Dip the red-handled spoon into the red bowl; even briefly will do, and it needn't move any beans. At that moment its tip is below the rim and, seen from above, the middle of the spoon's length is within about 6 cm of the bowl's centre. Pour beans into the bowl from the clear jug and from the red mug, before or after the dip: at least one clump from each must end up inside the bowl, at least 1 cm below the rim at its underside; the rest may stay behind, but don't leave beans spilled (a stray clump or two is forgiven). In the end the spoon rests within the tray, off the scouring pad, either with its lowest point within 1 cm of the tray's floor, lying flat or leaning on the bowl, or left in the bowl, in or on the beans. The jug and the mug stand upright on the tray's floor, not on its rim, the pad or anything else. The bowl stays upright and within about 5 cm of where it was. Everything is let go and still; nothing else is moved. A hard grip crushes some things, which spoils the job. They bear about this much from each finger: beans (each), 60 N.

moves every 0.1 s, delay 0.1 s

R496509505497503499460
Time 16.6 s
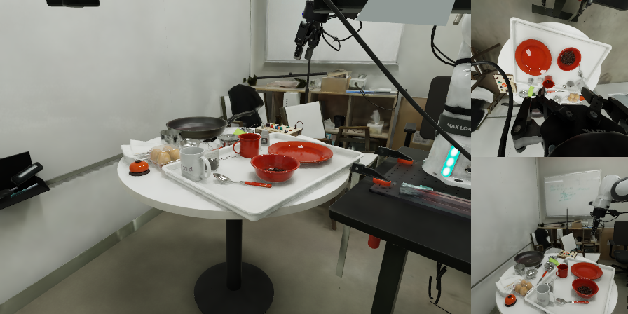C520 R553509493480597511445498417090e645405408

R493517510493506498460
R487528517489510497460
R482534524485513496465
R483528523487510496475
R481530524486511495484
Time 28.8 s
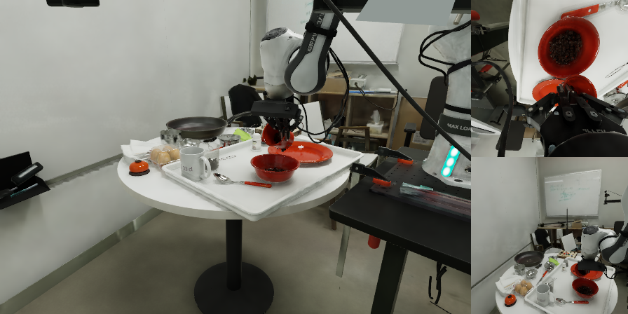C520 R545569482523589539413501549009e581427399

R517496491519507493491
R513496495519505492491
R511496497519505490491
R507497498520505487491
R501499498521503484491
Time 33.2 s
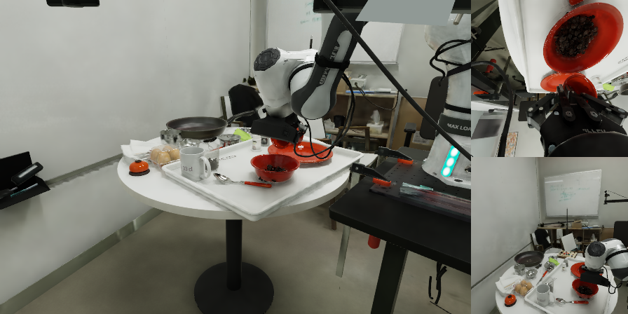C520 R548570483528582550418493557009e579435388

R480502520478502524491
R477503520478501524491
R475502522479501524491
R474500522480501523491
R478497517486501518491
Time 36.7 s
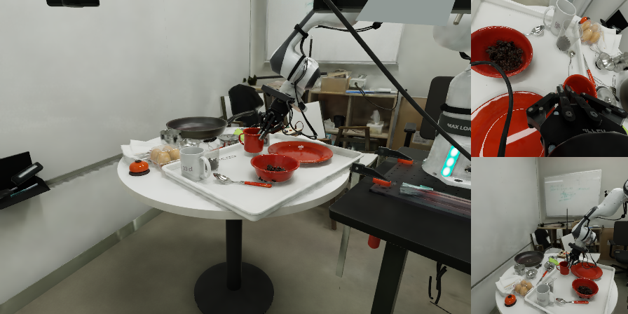C520 R524580521444579475434475570009e614444480

R492519484494502501491
R493515489496501501491
R495508494
R497503498
R500503498
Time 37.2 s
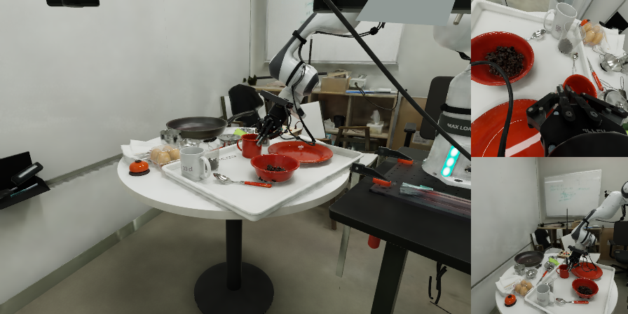C520 R522585517442576472435477573009e613447481

R501503498
R502503499
R502503499
R502503499
R502503499
R502503499
R502503499
R502503499
R502503499500500499523
R502503499500500499523
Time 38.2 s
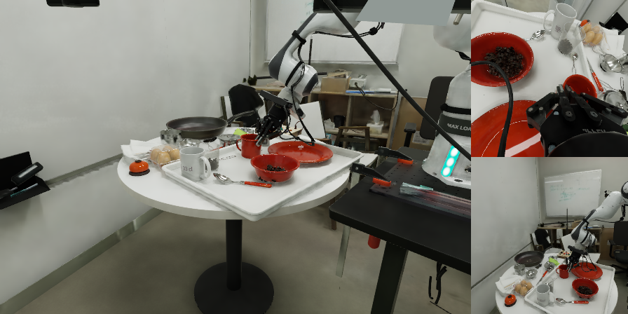C520 R522585516442576472435477573014e612448481

R502503499500500499522
R502500502501500499513
R501495505
R500493506
R500493505
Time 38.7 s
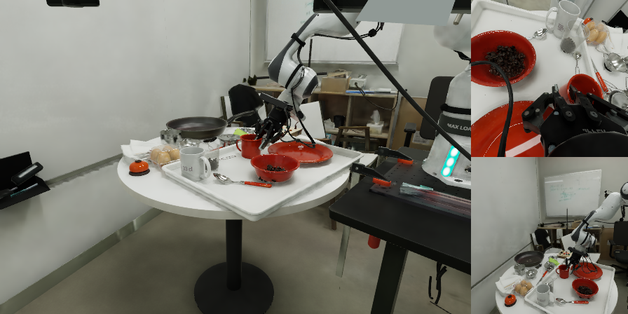C520 R522587516442576471435478572032e612448482

R501494502
R502495500
R502496499
R502498498
R503499497
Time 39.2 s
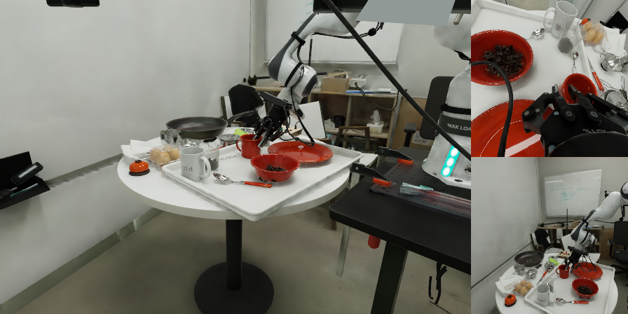C520 R522585517442577472435477572032e612447481

R504490499
R505479501
R499468501498501499500
R493461499496501498500
R480465492494500496510
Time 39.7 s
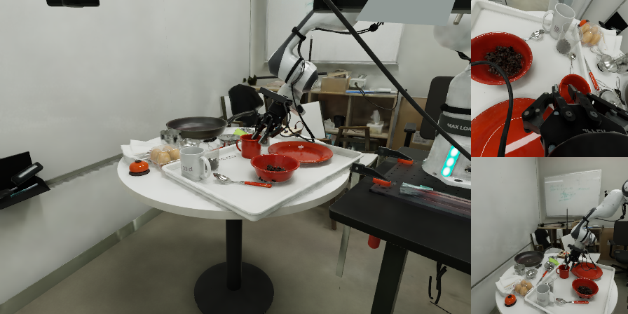C520 R521579519442577473435476572032e611444479

R469471486492500495510
R467481484493499494508
R462490484492500494500
R460496486492500494500
R457500487491500494500
